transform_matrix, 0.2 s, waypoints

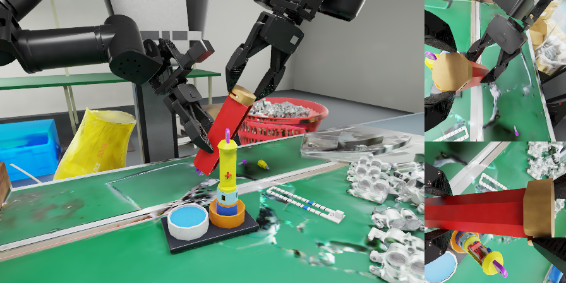R 312 26 140, 51 36 -78, 65 -75 8, 47. L 352 75 268, -30 -37 -88, 3 92 -40, 61. Camera 835 -222 366, -85 39 -34, 42 91 -2
right matrix: 0.561 0.654 0.507 0.312 0.555 -0.752 0.356 0.026 0.614 0.082 -0.785 0.140; gripper: 0.047
left matrix: -0.952 0.031 -0.304 0.352 0.149 0.916 -0.372 0.075 0.267 -0.399 -0.877 0.268; gripper: 0.061

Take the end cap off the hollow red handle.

right matrix: 0.561 0.654 0.507 0.312 0.555 -0.752 0.355 0.026 0.614 0.082 -0.785 0.140; gripper: 0.031
left matrix: -0.952 0.031 -0.305 0.352 0.148 0.917 -0.371 0.075 0.268 -0.398 -0.877 0.267; gripper: 0.042
